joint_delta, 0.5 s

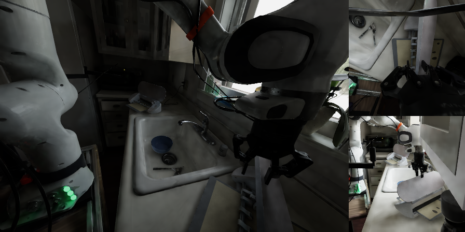R joints -19 4 -24 -120 0 130 117, 425 -399 209, 4 -9 -100, 36 -93 10, 46. Camera 120 -421 441, 56 71 -42, 81 -58 11

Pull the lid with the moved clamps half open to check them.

R498509501507500503501501
